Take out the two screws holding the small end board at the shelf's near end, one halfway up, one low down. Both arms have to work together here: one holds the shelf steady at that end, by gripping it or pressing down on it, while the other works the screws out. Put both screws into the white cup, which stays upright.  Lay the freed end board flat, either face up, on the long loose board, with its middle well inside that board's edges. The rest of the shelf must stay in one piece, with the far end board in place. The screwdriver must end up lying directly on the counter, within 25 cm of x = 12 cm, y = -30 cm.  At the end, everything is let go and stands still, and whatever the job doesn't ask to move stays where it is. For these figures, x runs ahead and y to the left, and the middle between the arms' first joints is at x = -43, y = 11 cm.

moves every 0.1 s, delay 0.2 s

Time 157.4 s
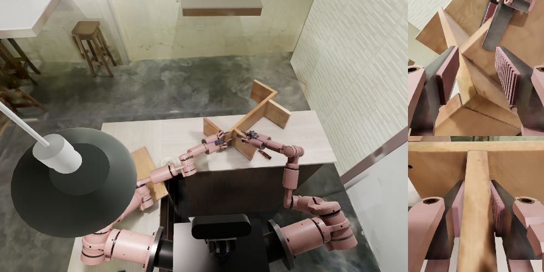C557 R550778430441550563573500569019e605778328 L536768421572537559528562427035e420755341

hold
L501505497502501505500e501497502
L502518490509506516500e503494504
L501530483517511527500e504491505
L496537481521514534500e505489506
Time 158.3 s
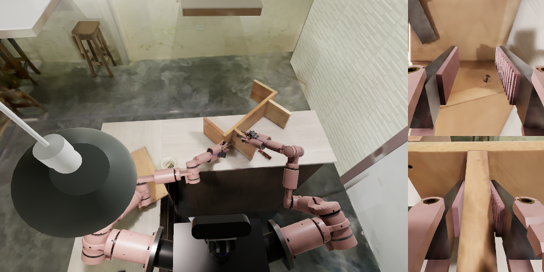C557 R550778430441550563573500569019e605778328 L534786412559555559471583452035e422750343

hold
hold
hold
hold
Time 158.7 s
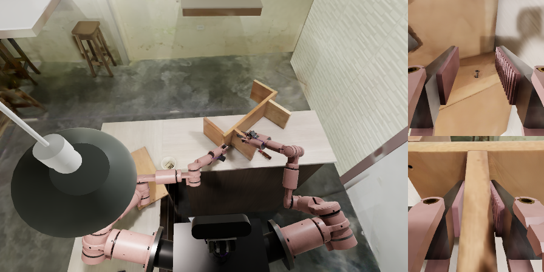C557 R550778430441550563573500569019e605778328 L532789411555558561459582460035e423749344

L501504508e502498500
L503512524e508495500
L502517534e512492500
L500513528e510493500
L500505512e505497500
L500501502
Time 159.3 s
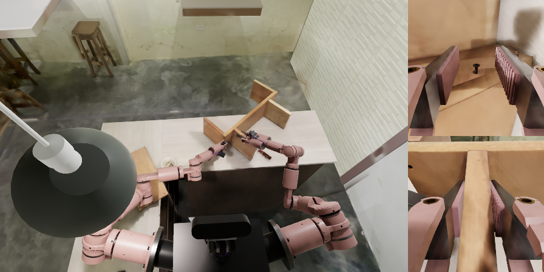C557 R550778430441550563573500569019e605778328 L532794421555558561459582460035e426747344

hold
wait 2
L499500501500500500495
L498500502500500500495
L498500502500500500493
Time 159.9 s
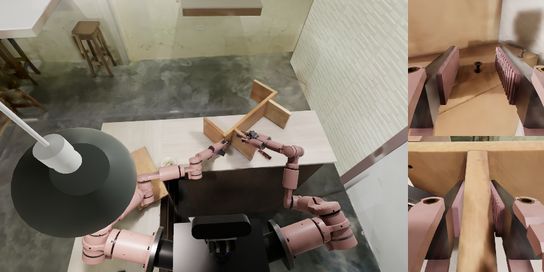C557 R550778430441550563573500569019e605778328 L533795422555558560459582460034e427746344

Le504513491
L499500500500500500489e504513491
L500501499499499499489
L499501500500500500489
